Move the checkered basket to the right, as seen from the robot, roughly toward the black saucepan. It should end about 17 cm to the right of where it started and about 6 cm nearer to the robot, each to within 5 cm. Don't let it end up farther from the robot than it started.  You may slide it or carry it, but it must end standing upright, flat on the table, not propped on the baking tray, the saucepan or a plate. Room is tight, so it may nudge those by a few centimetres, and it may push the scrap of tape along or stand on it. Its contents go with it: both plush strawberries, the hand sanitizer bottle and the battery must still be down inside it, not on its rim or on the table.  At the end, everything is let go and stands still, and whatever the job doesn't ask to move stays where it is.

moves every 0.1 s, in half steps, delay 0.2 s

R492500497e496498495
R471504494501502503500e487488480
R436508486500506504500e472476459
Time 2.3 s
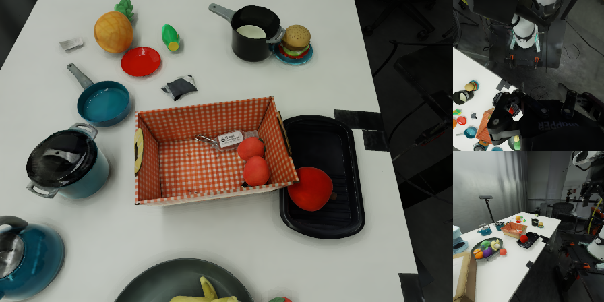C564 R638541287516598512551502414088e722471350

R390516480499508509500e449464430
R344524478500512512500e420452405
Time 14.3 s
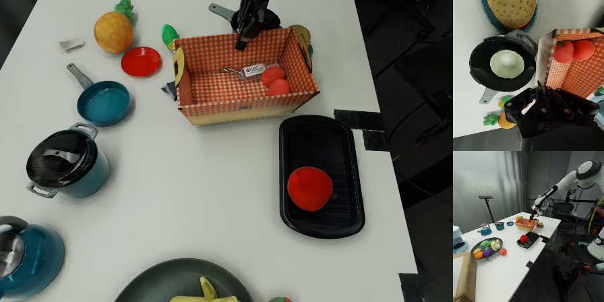C564 R509617368470591473514476404005e629499375

R494514506
R493510507
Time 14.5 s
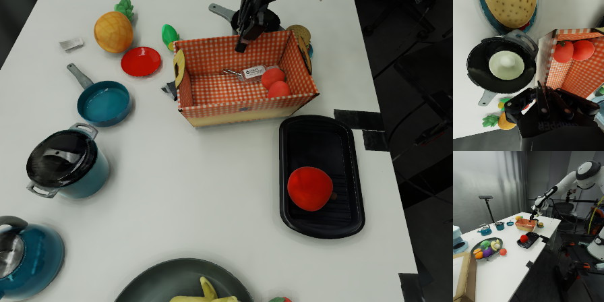C564 R509618368469591473514476404005e629500375

R493506507
R493506507
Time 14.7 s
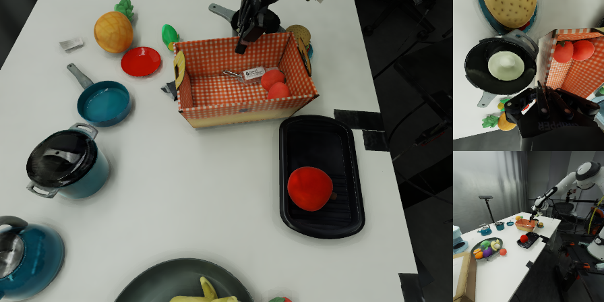C564 R509618368469591473514476404005e629500375

R493506507
R493506507
R494506506
R497506505
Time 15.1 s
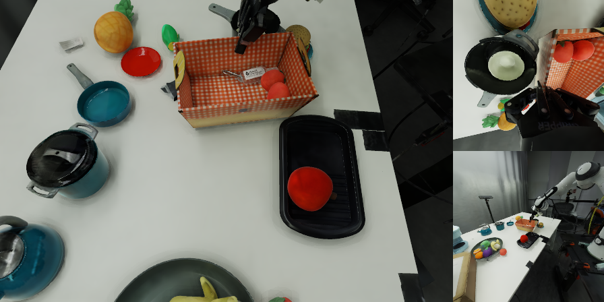C564 R508618369469591473514476404005e629500375

R498506503
R501504503
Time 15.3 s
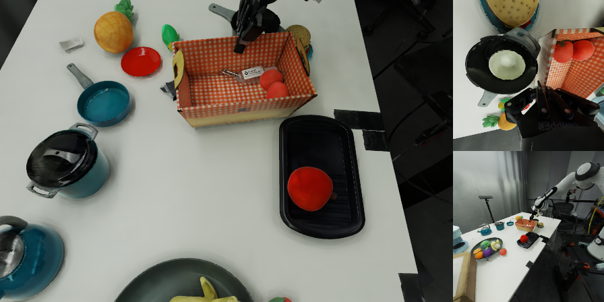C564 R508618369469591473514477404005e628500375

R503504502
R504502500
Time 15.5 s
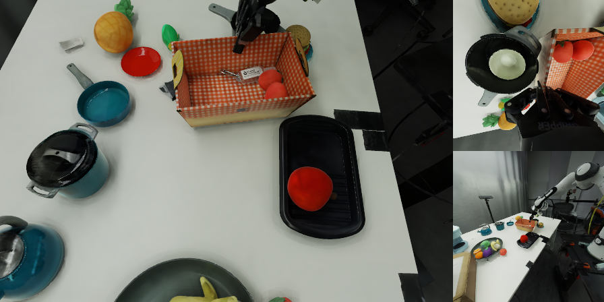C564 R507618369469591474514477404005e628501375

R504502500
R504502500
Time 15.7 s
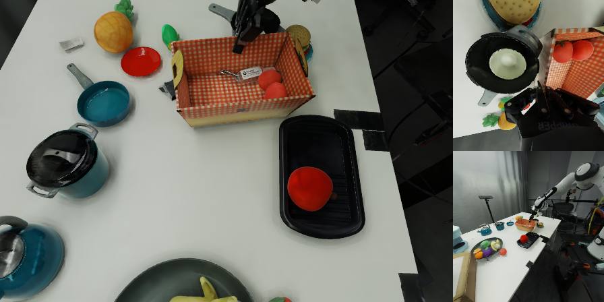C564 R507619369469591474514477404005e628501375

R504502500
R504502500
R504502500
R504502500
R504502500500502500528
R504502500500502500528
R504502500500502500527
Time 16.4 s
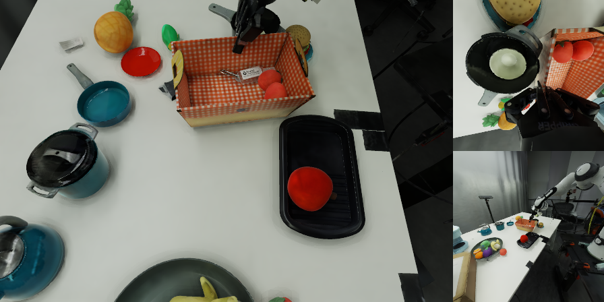C564 R507619369469591474514478404011e628501375

R502498497500502500518
R506484499500502500509
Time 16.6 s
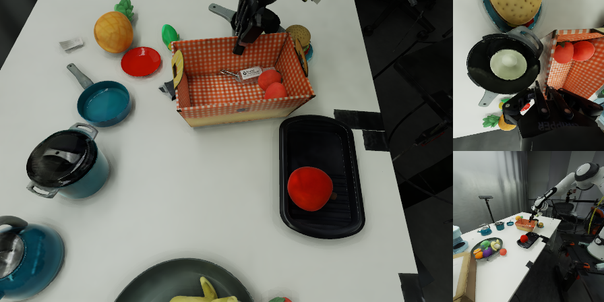C564 R508619370469592474514478404029e628501375

R508470503
R519438512
